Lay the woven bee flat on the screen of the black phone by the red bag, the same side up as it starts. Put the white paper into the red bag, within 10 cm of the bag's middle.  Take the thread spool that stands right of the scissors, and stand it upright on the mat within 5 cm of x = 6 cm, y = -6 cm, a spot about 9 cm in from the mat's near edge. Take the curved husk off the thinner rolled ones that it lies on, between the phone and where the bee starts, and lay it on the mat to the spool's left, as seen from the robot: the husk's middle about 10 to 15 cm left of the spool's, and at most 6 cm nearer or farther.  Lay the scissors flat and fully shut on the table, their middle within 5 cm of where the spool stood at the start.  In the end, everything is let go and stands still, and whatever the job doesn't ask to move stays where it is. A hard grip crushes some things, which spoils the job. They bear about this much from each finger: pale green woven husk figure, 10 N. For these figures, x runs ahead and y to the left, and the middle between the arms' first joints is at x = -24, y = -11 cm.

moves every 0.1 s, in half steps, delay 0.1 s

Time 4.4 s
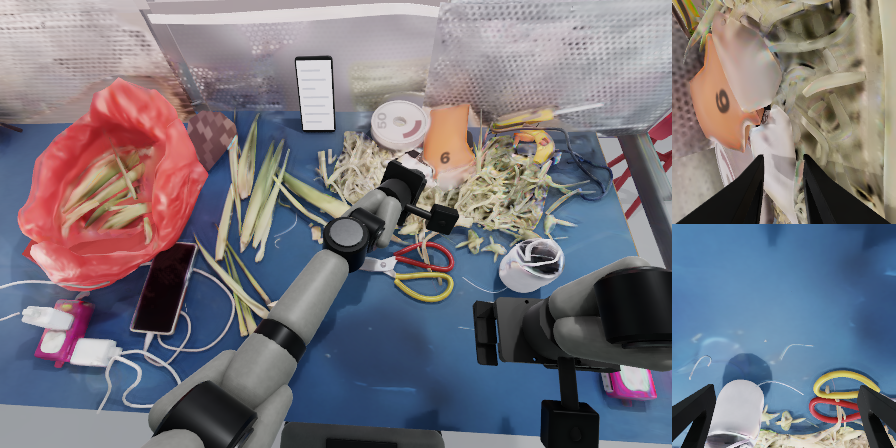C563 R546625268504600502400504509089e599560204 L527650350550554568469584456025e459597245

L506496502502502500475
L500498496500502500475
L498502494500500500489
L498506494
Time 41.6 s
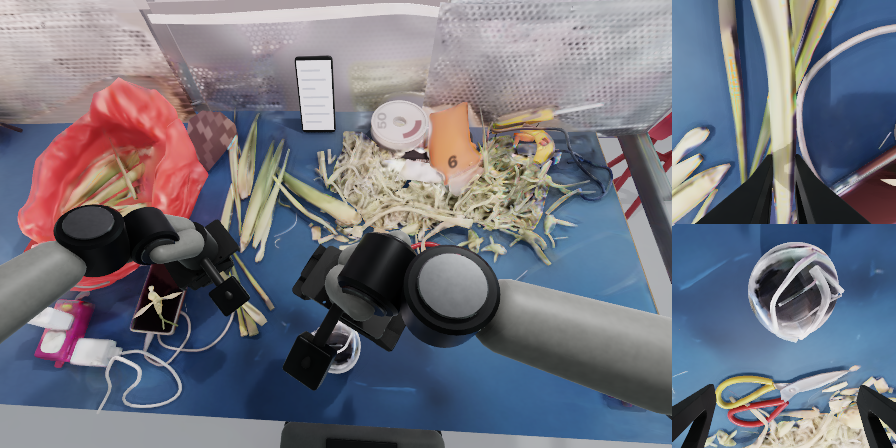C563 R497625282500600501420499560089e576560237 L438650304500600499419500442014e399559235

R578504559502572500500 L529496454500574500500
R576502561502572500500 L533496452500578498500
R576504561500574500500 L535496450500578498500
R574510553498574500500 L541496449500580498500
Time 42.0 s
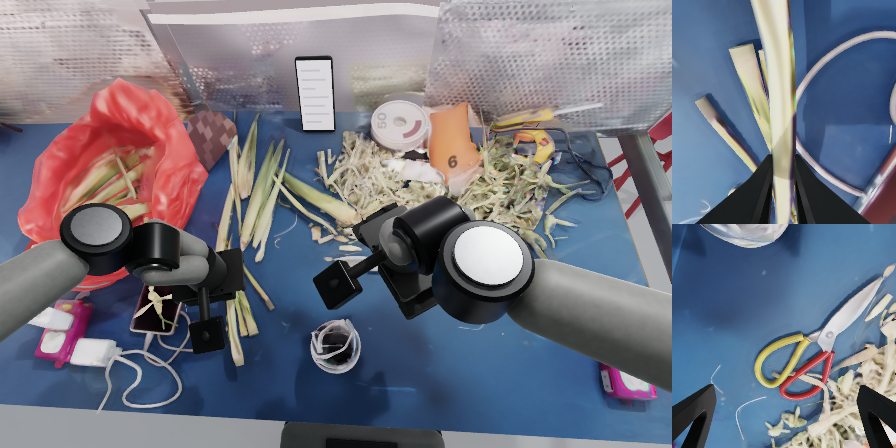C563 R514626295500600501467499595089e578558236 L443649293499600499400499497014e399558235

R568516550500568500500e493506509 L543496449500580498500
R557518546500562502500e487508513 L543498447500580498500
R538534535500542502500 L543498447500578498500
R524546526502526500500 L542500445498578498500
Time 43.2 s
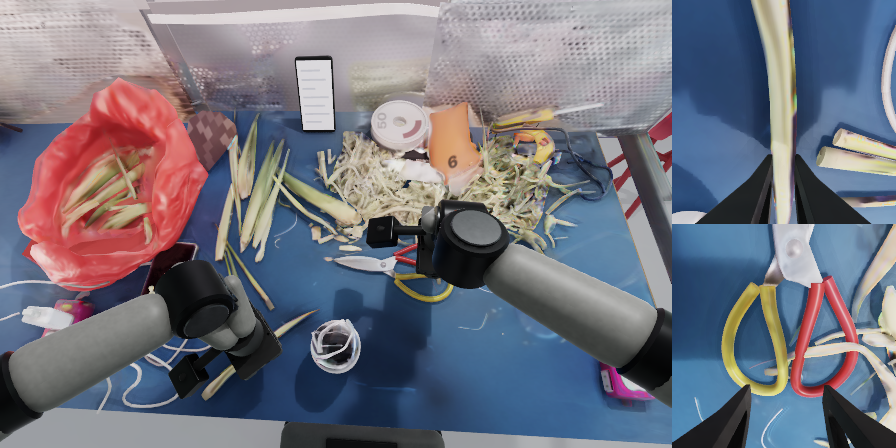C563 R528648305500600499516500599045e572571237 L455657275500600501441499581014e402568235

R502498506 L506504496e505488508
R502498506 L504502498
R502500504 L504502500
L506502500
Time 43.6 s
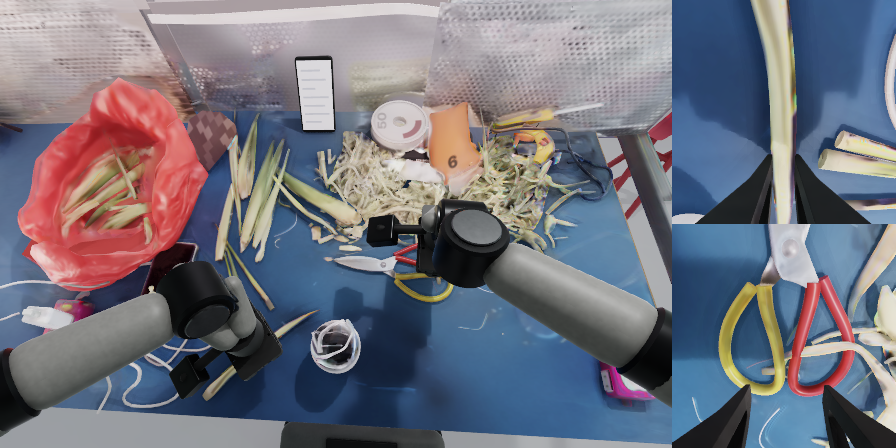C563 R528647305501600500516500599045e572571237 L455657275500600500441500581014e402567236

L504502500
hold
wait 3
R498520500
R496538500500504500500
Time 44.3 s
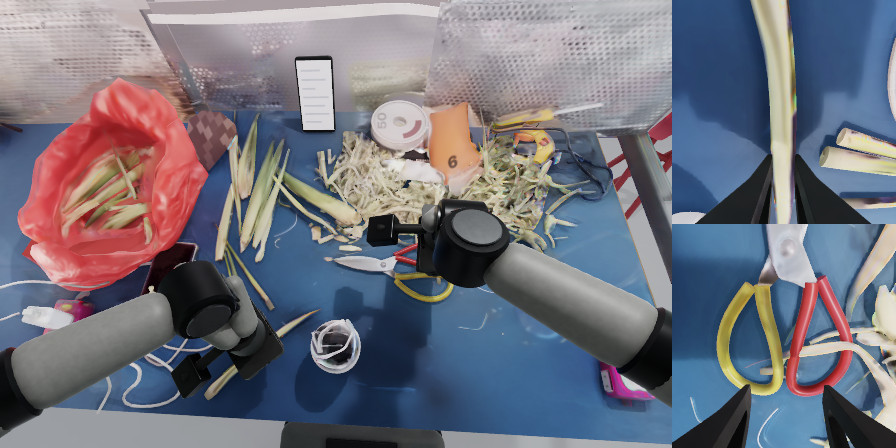C563 R528648306501600501516498599045e572572237 L456657275500600501441500581014e403567236

R494548496
R490544495
R492532499
R494526500
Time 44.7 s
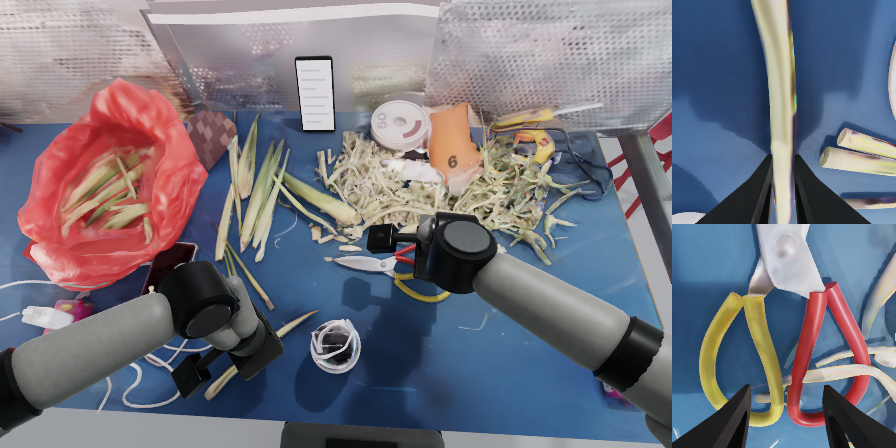C563 R528657306501600501518499598045e570576237 L456657275500600501441500581014e403567236

R494512500
R496502500
R496498500500500502476
R496498500500500502476
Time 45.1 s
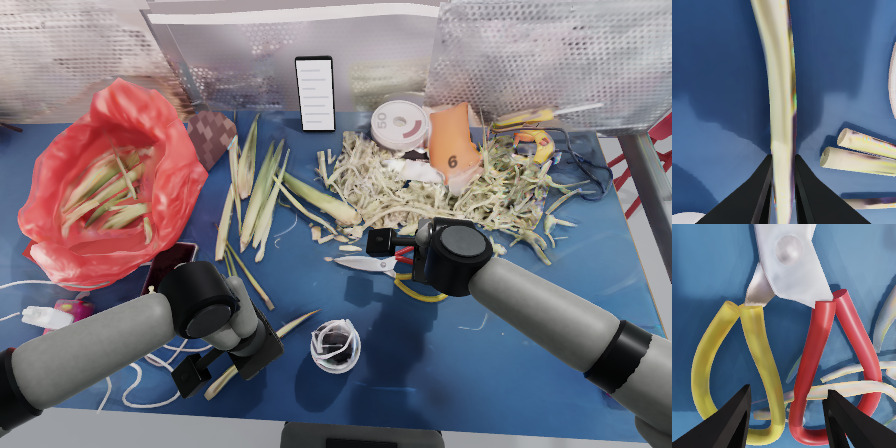C563 R528659306501600501518499598033e569578237 L456657275500600501441500581014e403567236

R496498500500500500488
R496498500500500500495
R496500498500500500495
R496500498498500502495
R495494486500500500505
R496490472
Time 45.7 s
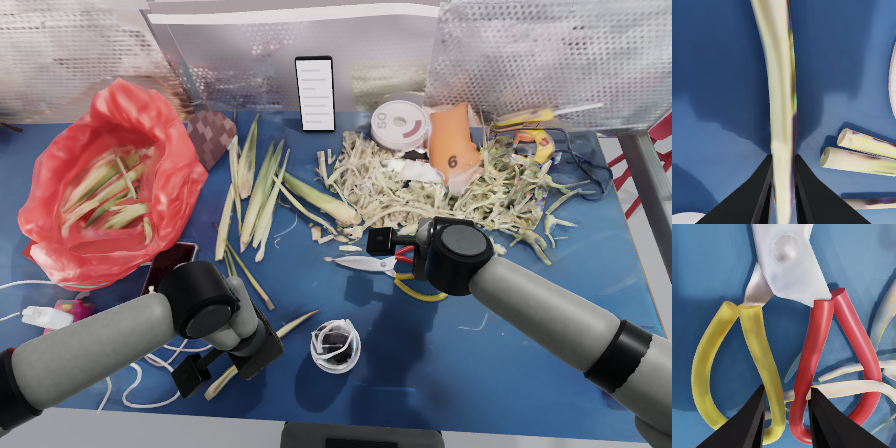C563 R527658305500600501518499598026e570578236 L456657275500600501441500581014e403567236

R495486462
R507486461
R508474471
R505464482
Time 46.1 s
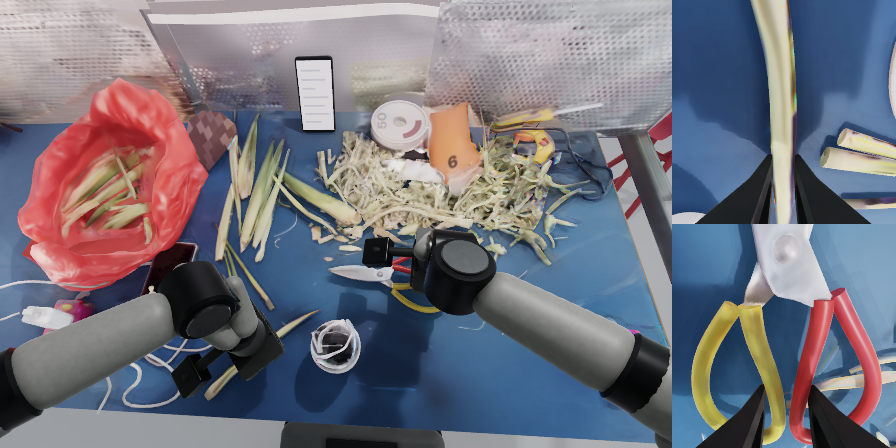C563 R526655299500600501518499598026e572576234 L456658275500600501441500581014e403567236

R504472494
R504486500
R506500496
R504500494
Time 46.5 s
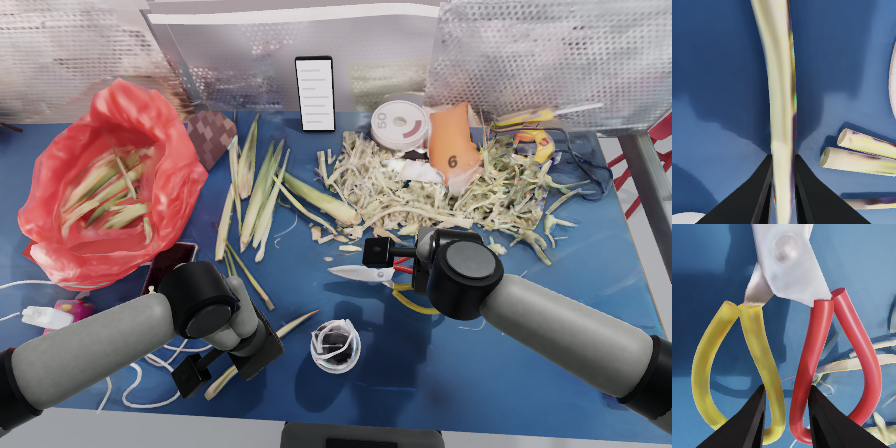C563 R526651299500600502518498598026e574574234 L456658275500600501441500581014e403567236

R504500494
R502500496
hold
hold
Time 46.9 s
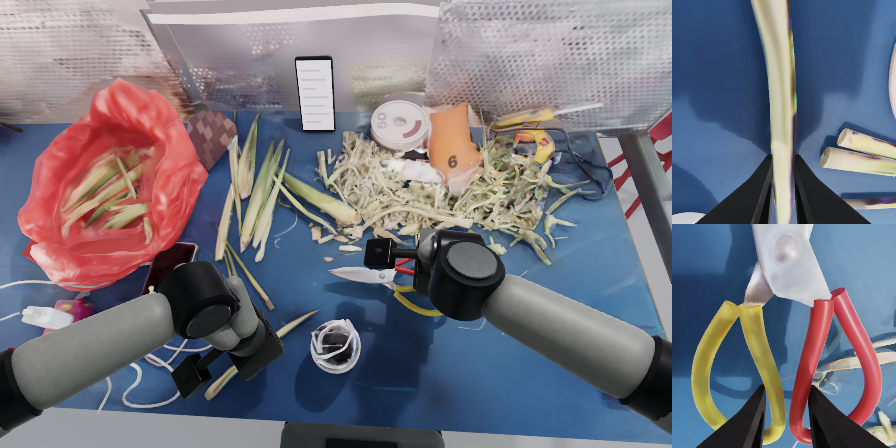C563 R526652298500600501518499598026e575574233 L456658275500600501441500581014e403567236

hold
R522496499 L500500500500500500508
R544492495 L500500500500500500508
R584488490 L500498502500500500505
R606482493 L500498504e507472514
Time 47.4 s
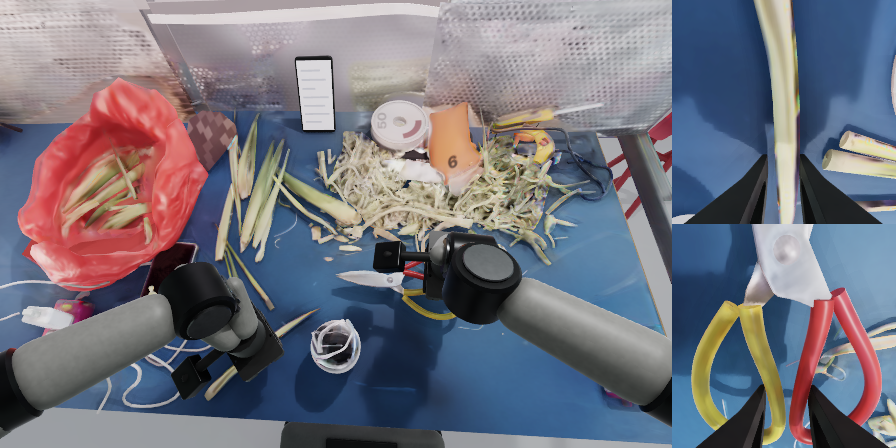C563 R531651296500600500517500599026e578571231 L456658275500600500441500581020e403566236

R630488489500510498500 L500476502e503454516
R637494487502516498500 L503448510
R637506483502528500500 L508424524506494500500
R635514481500538500500 L503424518506484498500
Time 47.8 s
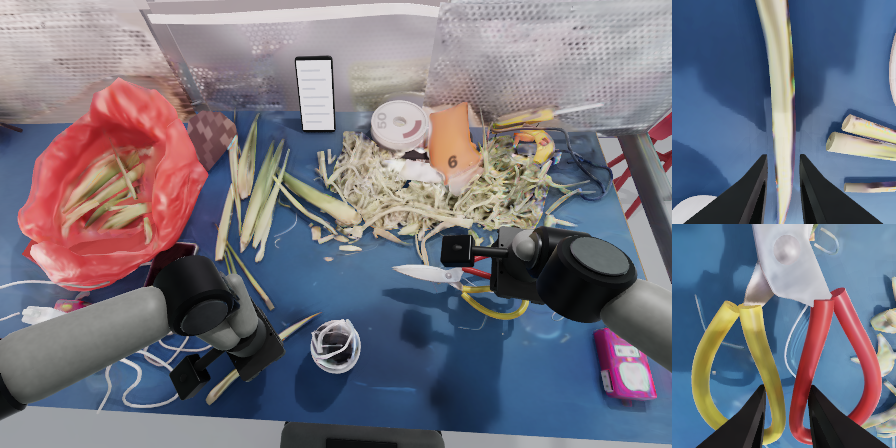C563 R559647294500600501528499596026e589564220 L458651275501600500440501580020e402559237

R621520482500538498500 L519414539513464491500
R609524483500536498500 L532410560519444489500e492432497
R567536489500522498500 L543416573521434483500
R534548496500510498500 L545426575521434479500
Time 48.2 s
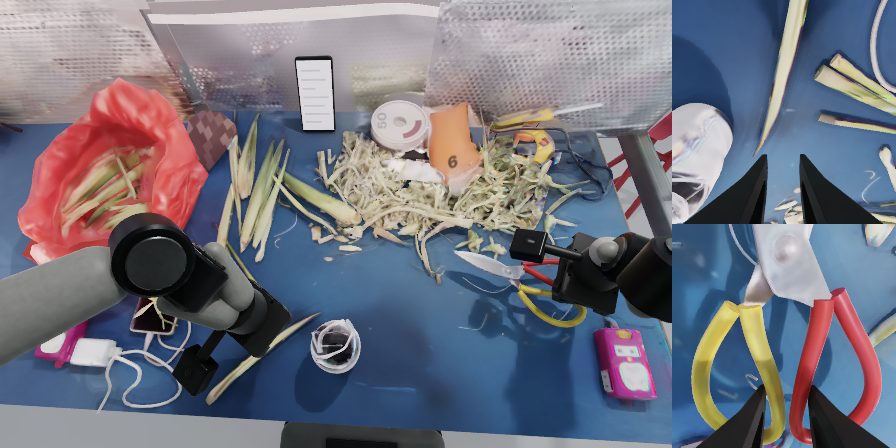C563 R578650291500600500548500588026e593564215 L464635283508599510420501560020e400551237

R506548500e492540499 L551458567514434471508
R496536506e492536499 L564474562510438463508
R500520504 L574492559509440457505
R502508504 L580506553507442455500
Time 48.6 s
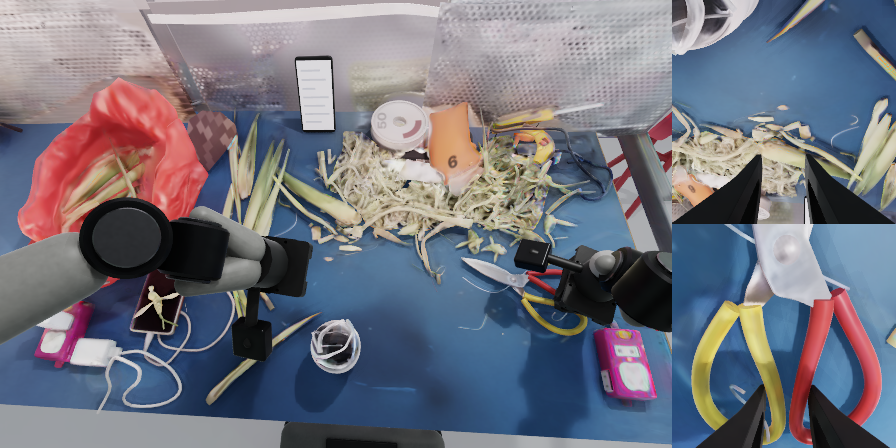C563 R580658290500600499551501586026e592568214 L476626299522593528403517518028e400550236

R507500508 L589512548505444452500
R507500508 L592510550507446451500
R505500508 L592508552507446451500
L592508550507446449500e551616507
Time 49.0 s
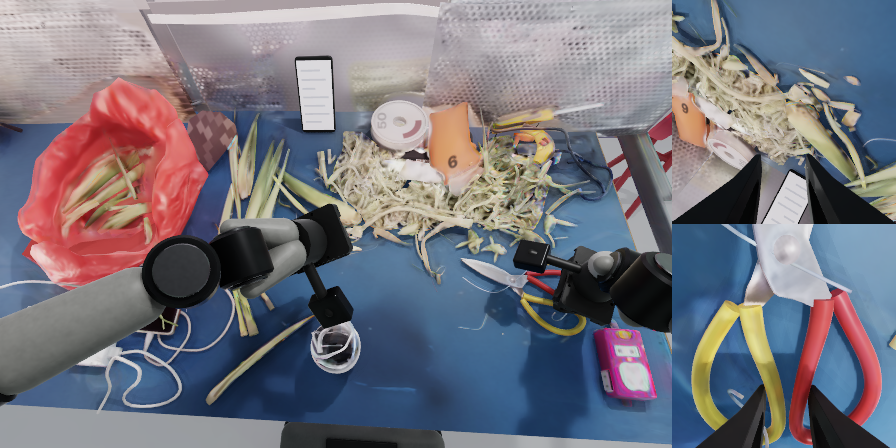C563 R581659290500600500551500586026e592569214 L494627312536579549418552477028e405567238

L592506554509444449500e568624503
L590512552507442451500
L594514550505446452500
L594508554507448451500
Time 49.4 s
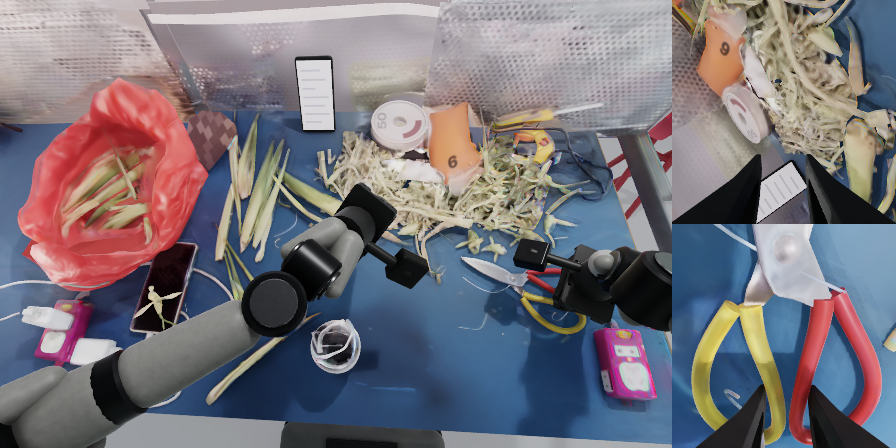C563 R580659290500600500551500586026e592569214 L510628325536562569455577455028e421588238

L578522557506462464500
L568540556502476476500
L546552557501488488500
L538558552
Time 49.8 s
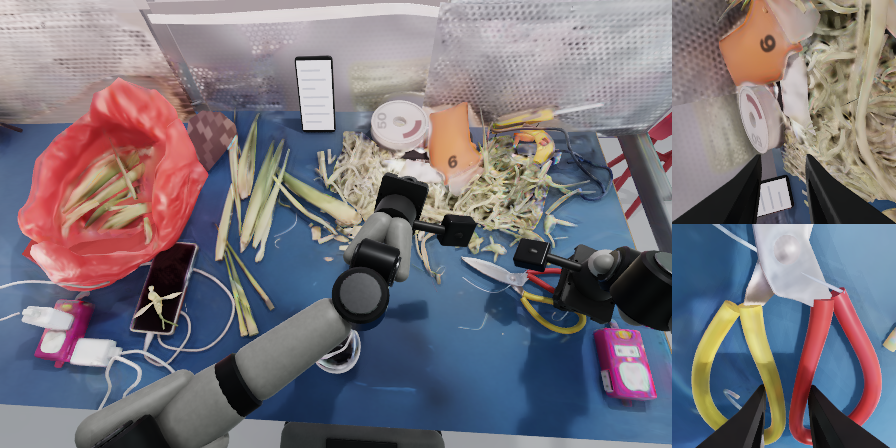C563 R580659291500600500551500586026e592569214 L521636338531553579480585450028e442600239

L533540540
L526524532
L519502519
L513490509
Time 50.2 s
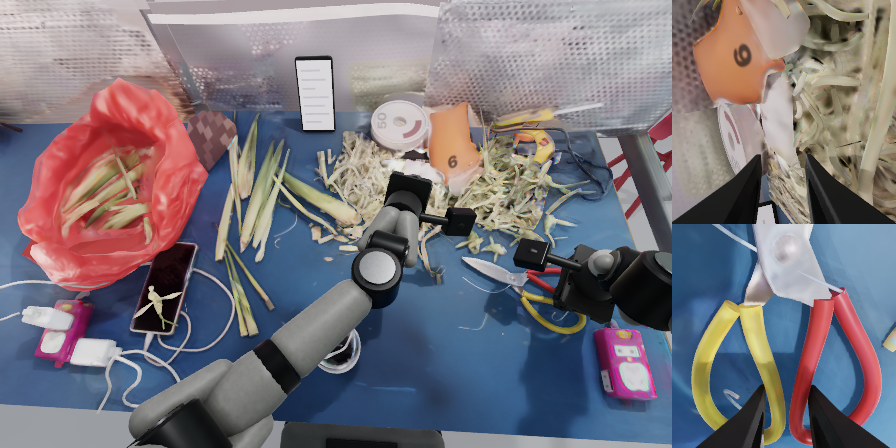C563 R580658291500600500551500586026e592569214 L524645344531554578481584449028e452600242

L508490503
L506490504
L504492504
L504492504
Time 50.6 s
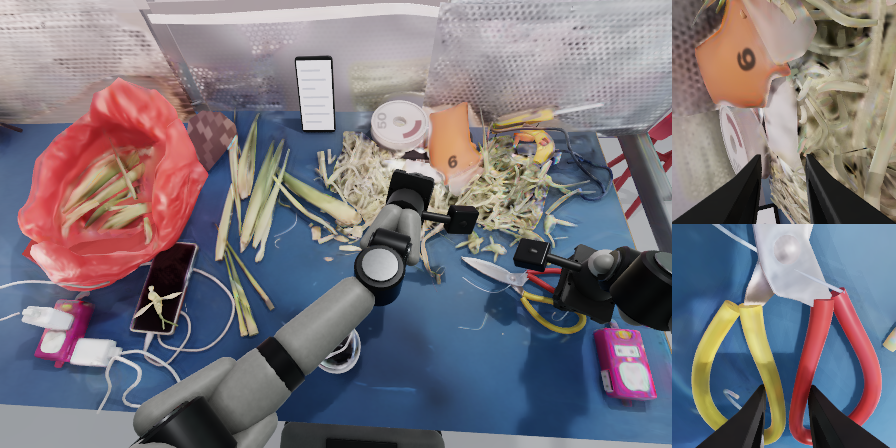C563 R580659291500600500551500586026e592569214 L525644344532554578481584450028e453599242

L504494502
hold
hold
hold
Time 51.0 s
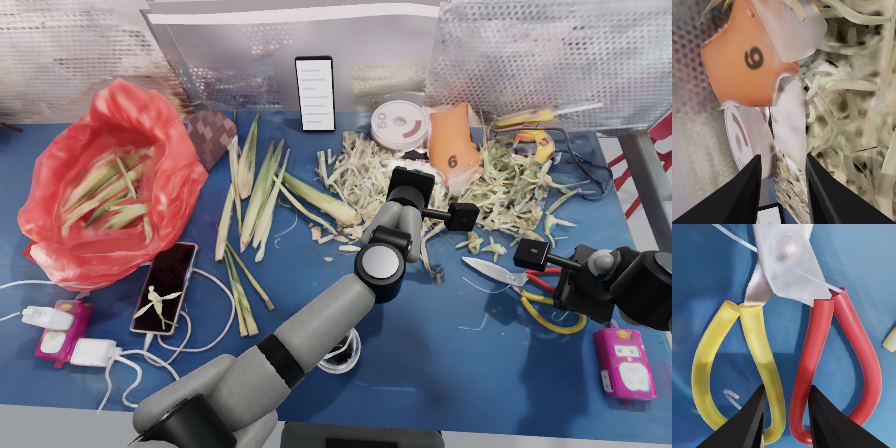C563 R580658291500600500551500586026e592569214 L525643345532553578481585450028e453599243

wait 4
R500500500500500500515 L505512508
R500500500500500500515 L507522518
R500500498500500500510 L507520522
L508510524
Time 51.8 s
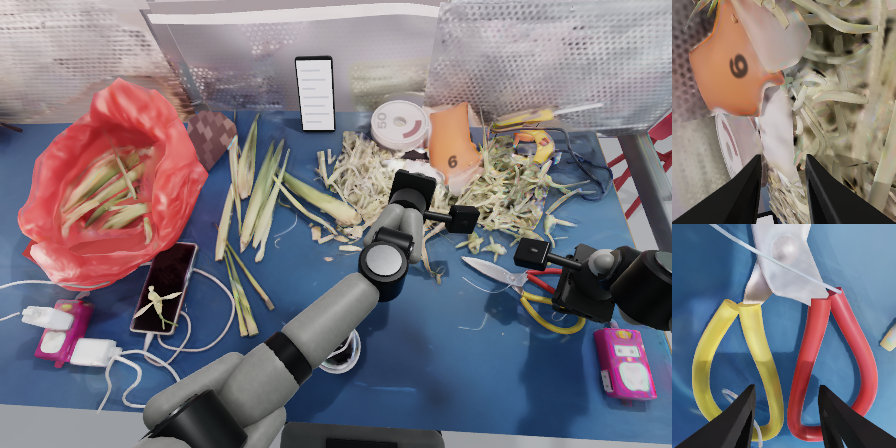C563 R581658291500600500551499586040e592569214 L526648347531554578481584450028e457597244

R500482498 L509504521
R500466498 L509506517
R502444494 L505504518
R503430490 L505504516
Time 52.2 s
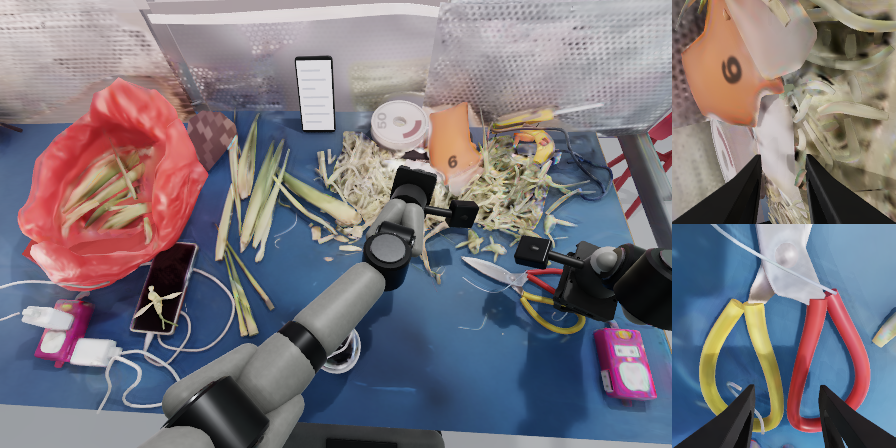C563 R580653291500600501550499587040e594565213 L528650350532554578481584450028e462594246

R506420476 L503500510
R509416461 L502496504
R515422457
R517428461
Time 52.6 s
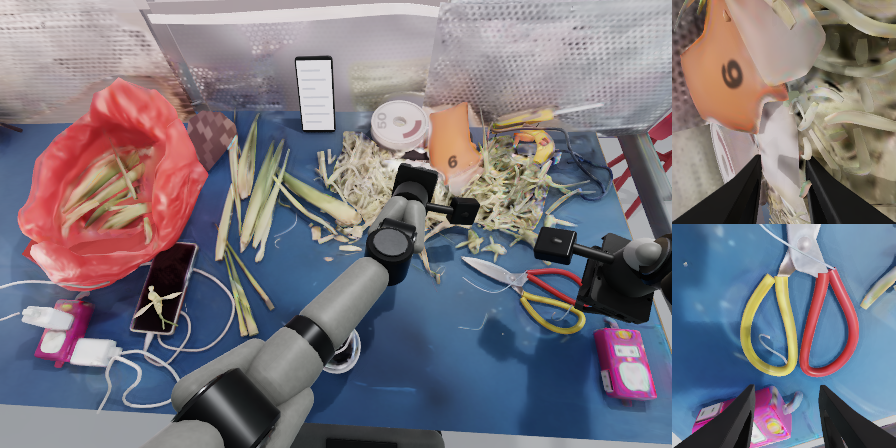C563 R580639286499600501550500587040e597555209 L528650351532553578481585450028e465593247

R512446469
R510458475
R507480485
R504492494
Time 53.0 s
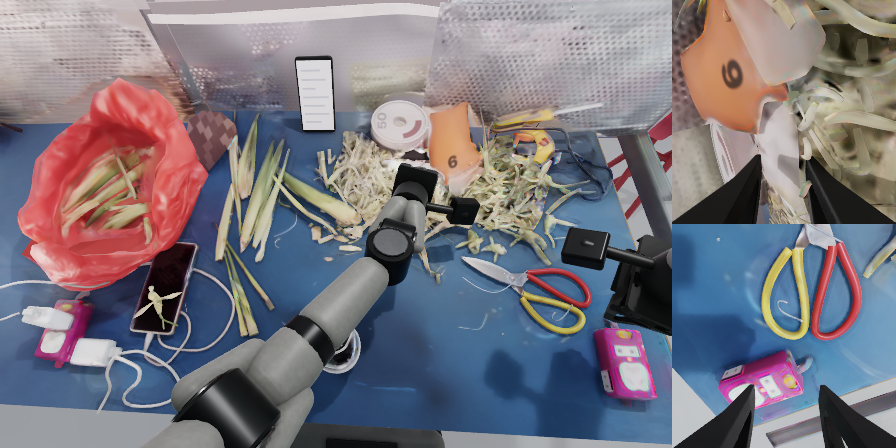C563 R583629281500600500550500586040e598544204 L528650351532553578481585450028e465593247

hold
hold
hold
hold
hold
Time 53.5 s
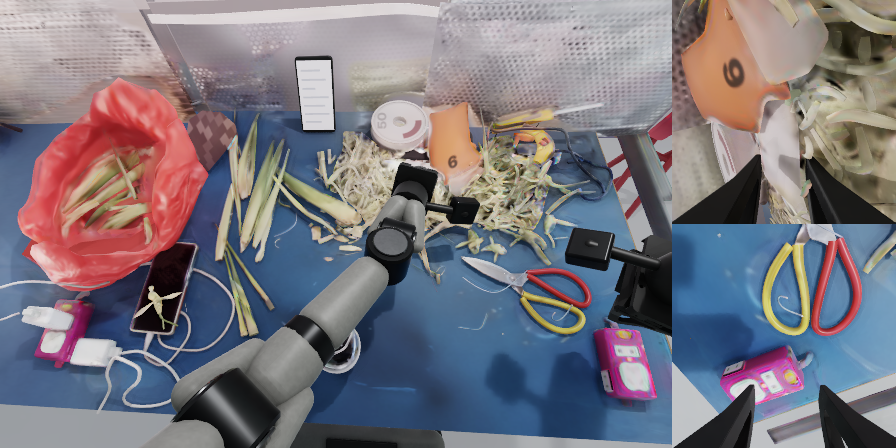C563 R582629281500600500550500586040e599544204 L528649351532553579481585450028e465592248

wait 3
L500504504
L503506508
L505506508
L509500507
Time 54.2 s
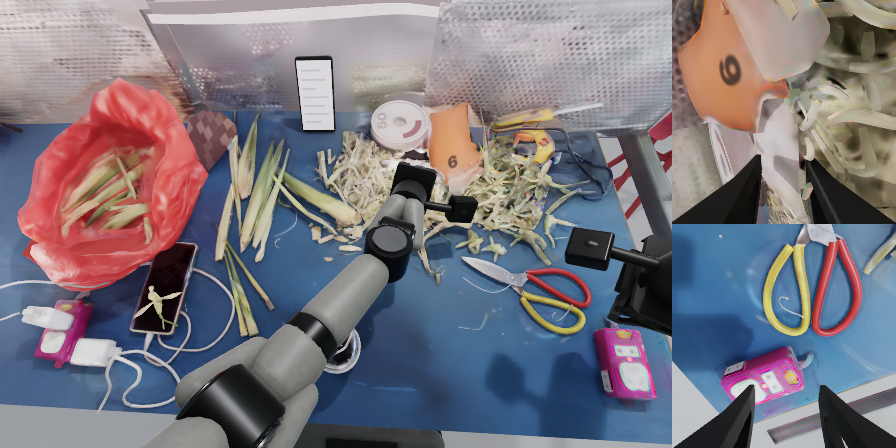C563 R582629281500600500550500586040e599543204 L528650353531553579481585450028e467591248

L509498507
L507498508
L506498506
L504500502
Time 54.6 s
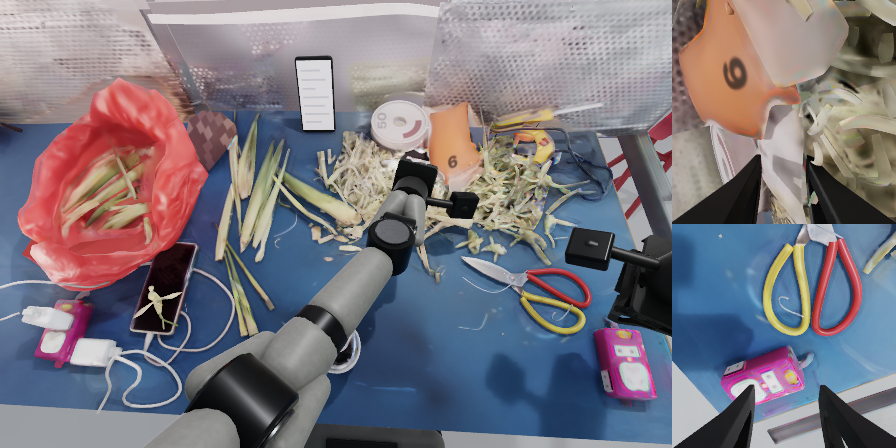C563 R582629280500600500550500586040e599543204 L529650354531553579481585450028e470588250

hold
hold
hold
hold
hold
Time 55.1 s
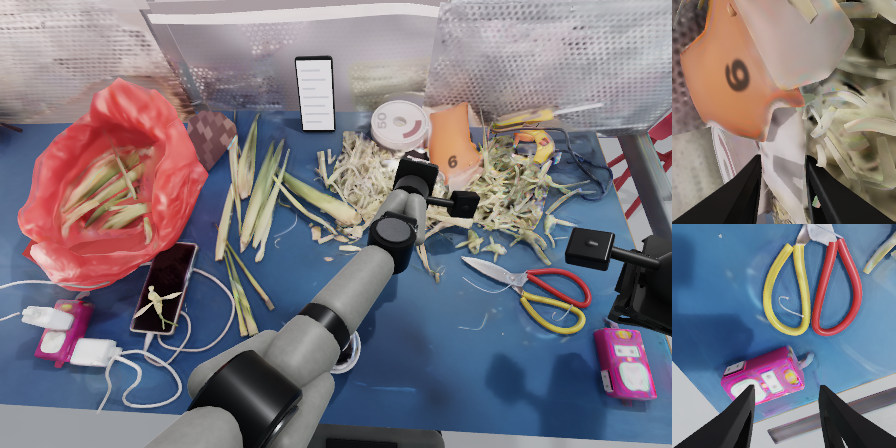C563 R582629280500600500550500586040e599543204 L529650355532553579481585450028e471587250

hold
L502502498500500500482
L502500498500500500482
L500498500500500500491
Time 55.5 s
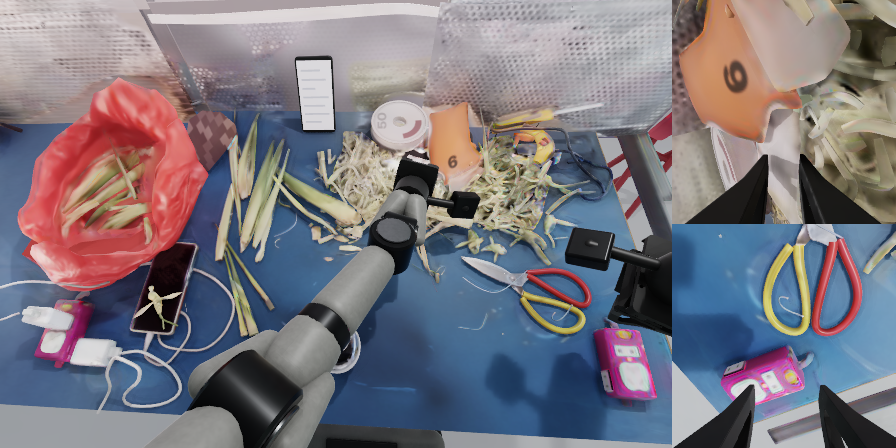C563 R582629280500600500550500586040e599543204 L529650354532553579481585450011e471587250

hold
hold
hold
hold
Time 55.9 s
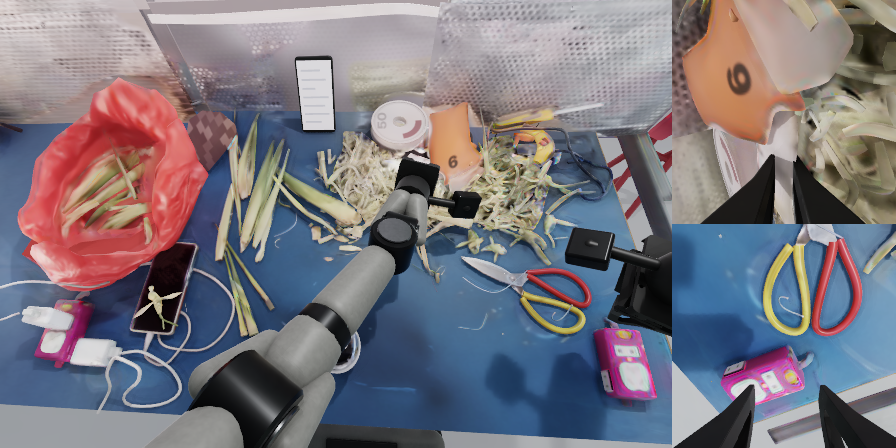C563 R582629280500600500550500586040e599543204 L530650354532553579481585451011e471587250

hold
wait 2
L498502500500500500495
L498502500500500500495
hold
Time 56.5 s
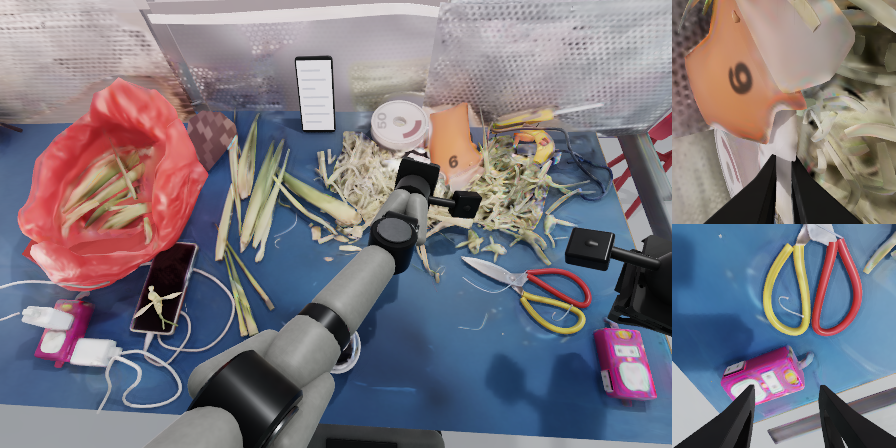C563 R582629280500600500550500586040e599543204 L530650354532553579481585451009e471587250

hold
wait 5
L496500494
L493500490
L489502489
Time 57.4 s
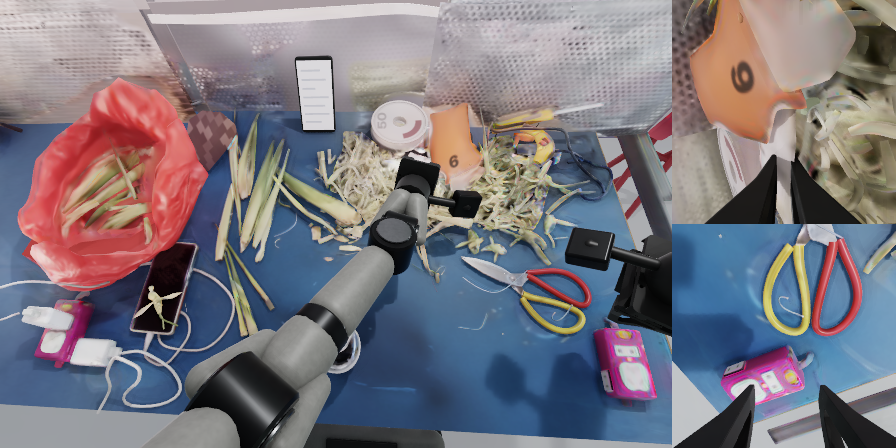C563 R582629280500600500550500586040e599543204 L530648354533552579481586452008e469589250

L487506485
L491506485
L491506485
L485502479
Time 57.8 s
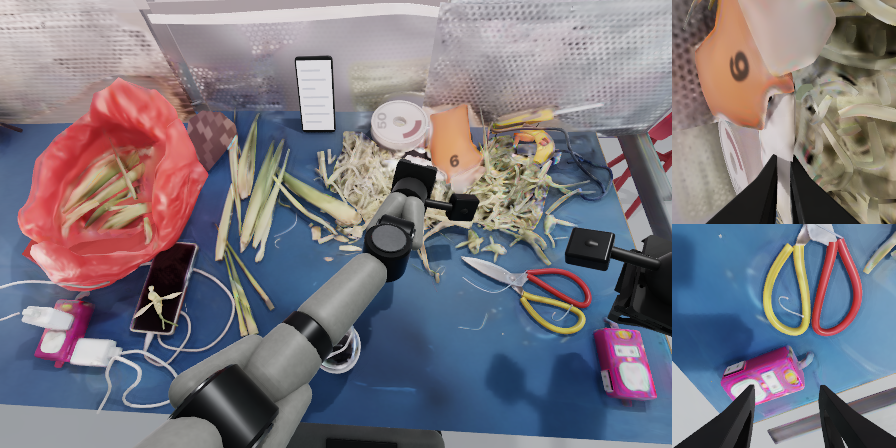C563 R582629280500600500550500586040e599543204 L528648352532552579481585452007e463592248

L480500471
L476500470
L474500470
L478484473
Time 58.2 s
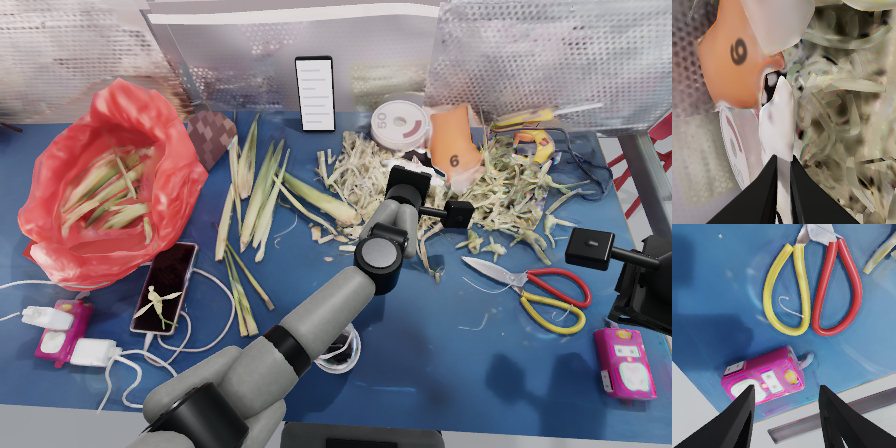C563 R582629280500600500550500586040e599543204 L524646347532552579481586452007e454597244

L482472477
L485452481
L485440483
L487444487
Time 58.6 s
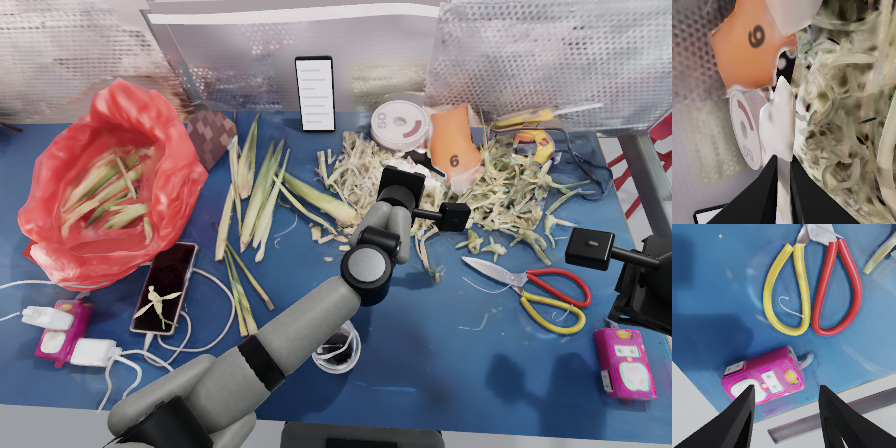C563 R582629280500600500550500586040e599543204 L520637343532553579481585450007e446598242

L489450493
L496476494
L502496494
L504502496
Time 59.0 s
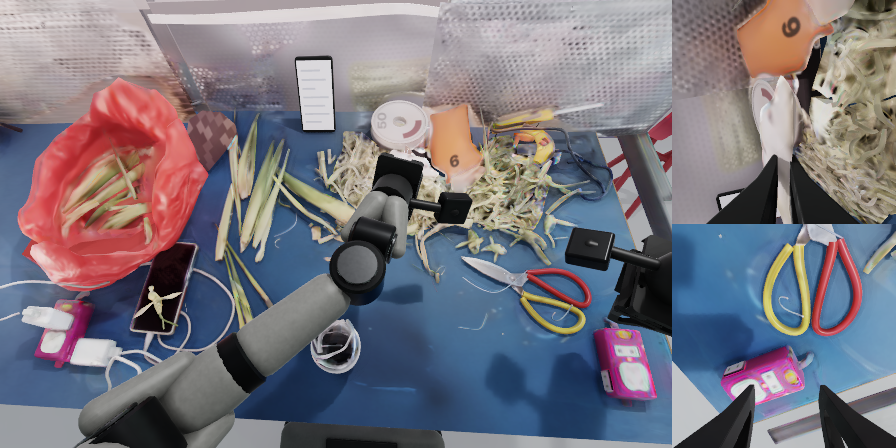C563 R582629280500600500550500586040e599543204 L519630343532552579481585451007e441597242

L504504496
L504502496
L504502496
hold
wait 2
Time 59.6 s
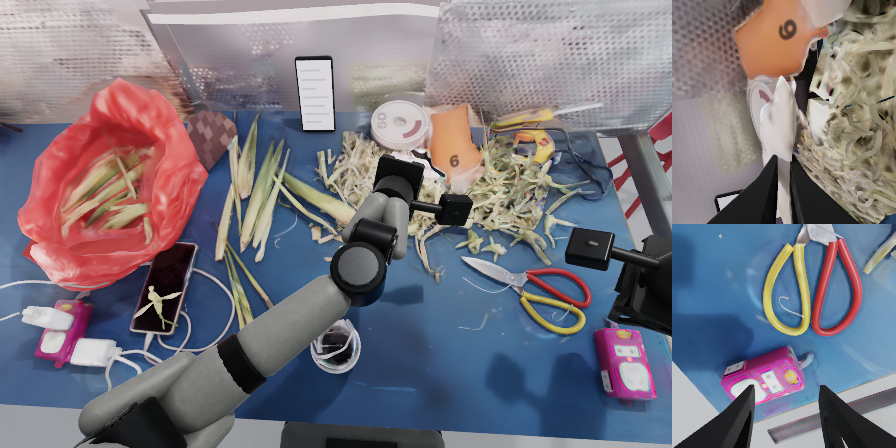C563 R582629280500600500550500586040e599543204 L519631342532553579481585451007e440597242

L478494497498500502500
L456486497
L420476497498498504500
L398474497496498504500
L372466501498496506500
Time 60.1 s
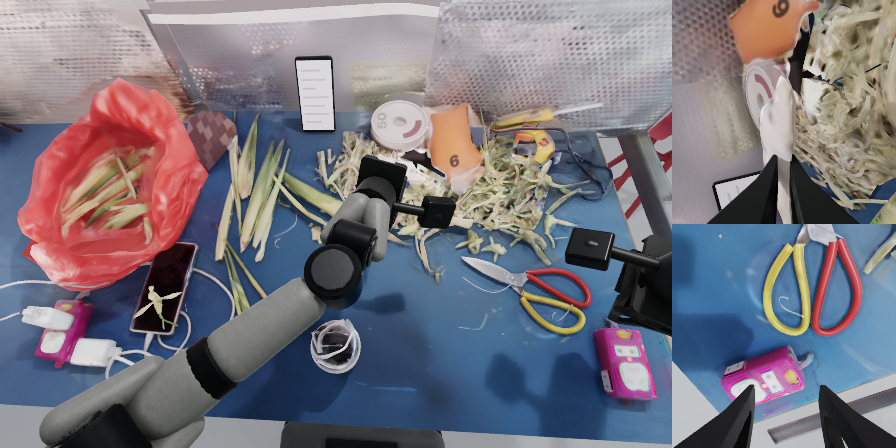C563 R582629280500600500550500586040e599543204 L510628340532555577480583449007e432595240

L365466497496496506500
L367466491496498506500
L367470491496498506500
L365478491495496508500
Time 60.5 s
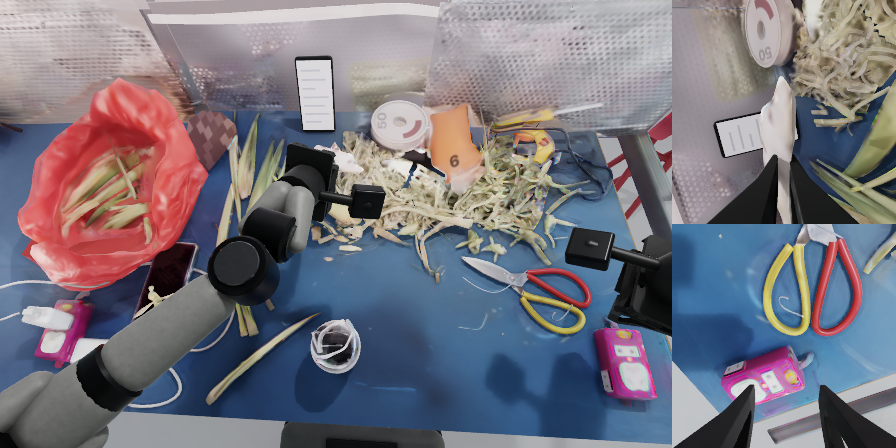C563 R582629280500600500550500586040e599543204 L484619340529557577479582447007e412587235

L365482489493494509500
L367482491494492506500
L367482495494490506500e443452458
L369488495494488506500e453454461
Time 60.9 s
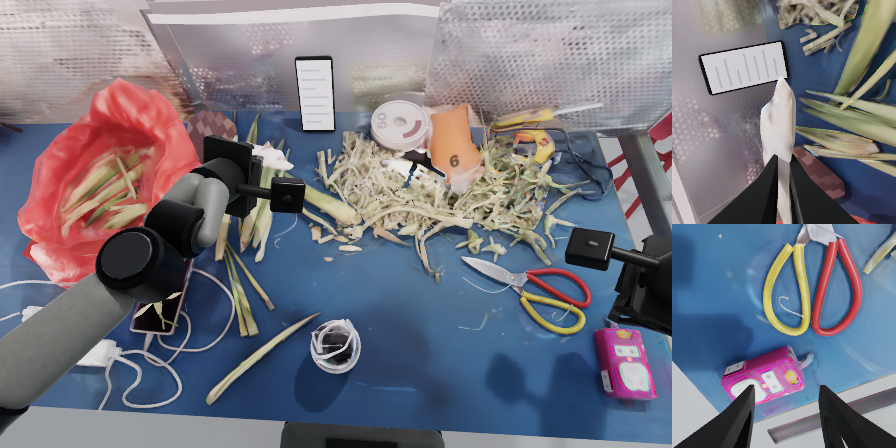C563 R582629280500600500550500586040e599543204 L456614339522562576478579442007e398576227

L369490495494486506500
L371494495494486506500
L368490501497484508500
L364492503495482508500
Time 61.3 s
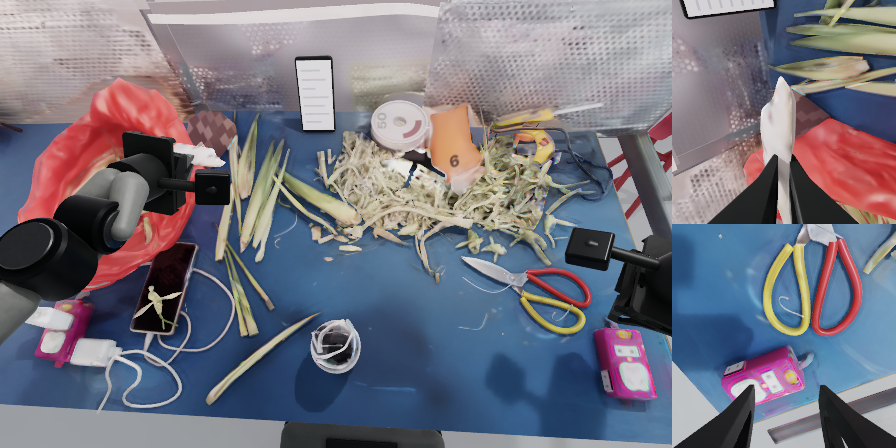C563 R582629280500600500550500586040e599543204 L431611338512565575482575437007e390565221

L364494501494480506500
L366494503496482506500
L368496503497482508500
L384518506496486506500
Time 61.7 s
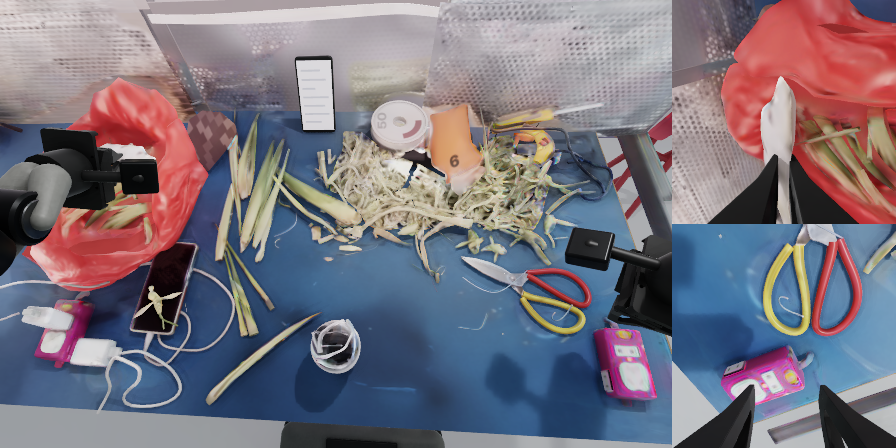C563 R582629280500600500550500586040e599543204 L399610339496569572488572431006e387557218

L406538510498492502500
L429572513
L449592513
L473590512
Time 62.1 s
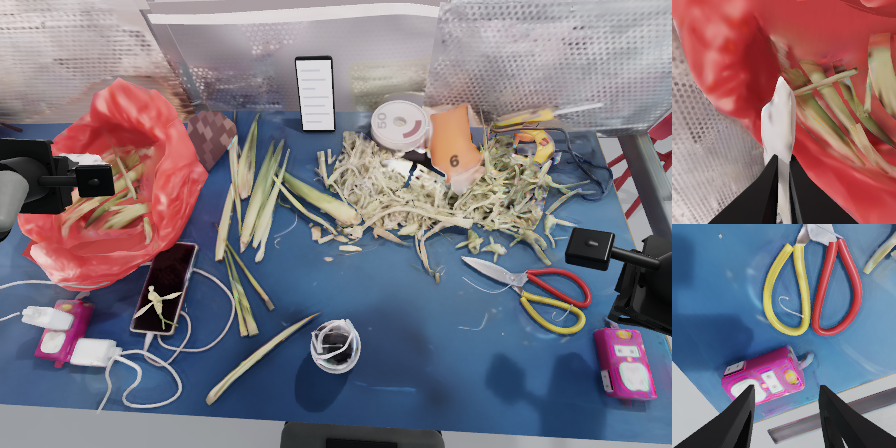C563 R582629280500600500550500586040e599543204 L383618341492570571489570430006e388561219

L487576511
L499566512
L503564512
L509556511
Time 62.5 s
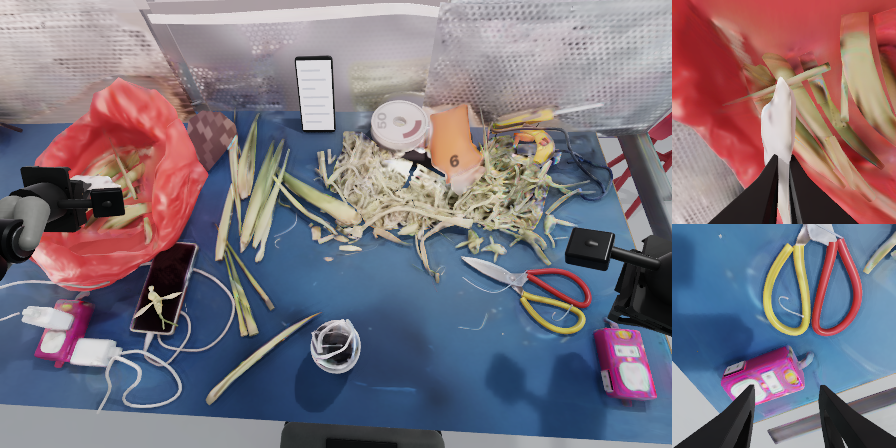C563 R582629280500600500550500586040e599543204 L377636342492570571490570430006e394574224

L511550509
L511524509
L511506507
L508496505
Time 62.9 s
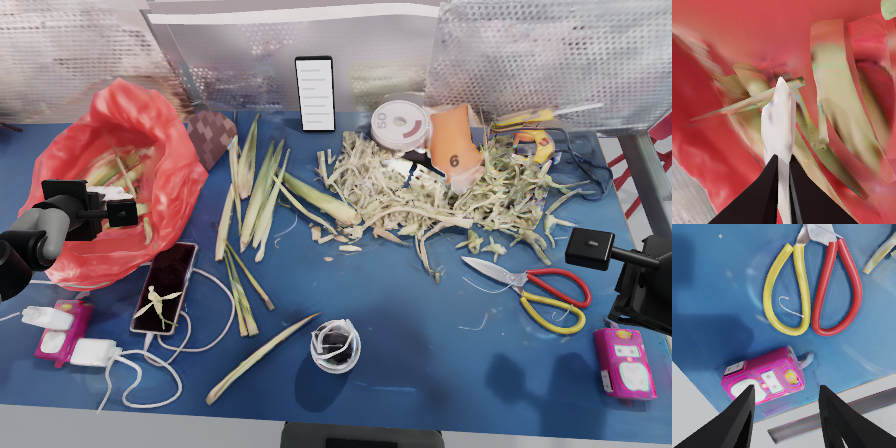C563 R582629280500600500550500586040e599543204 L378643343492570571491570429006e397578226

L506496504
L504500502
L506500502
L504500502
